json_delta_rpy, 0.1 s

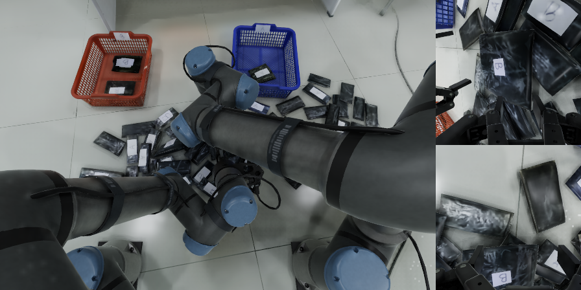R 478 -33 61, 1 -24 -97, 24 -94 24, 88. L 333 -9 62, 66 13 -74, -73 -15 -67, 40. Camera 73 -1 753, 41 0 -91, 0 -100 0

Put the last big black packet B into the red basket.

{"right": {"position": {"x": -0.4, "y": 0.3, "z": -7.7}, "rotation": {"roll": 0.2, "pitch": 0.0, "yaw": 0.2}}, "left": {"position": {"x": 4.7, "y": 1.5, "z": -7.4}, "rotation": {"roll": 0.3, "pitch": 0.1, "yaw": 0.2}, "grip": 0.45}}
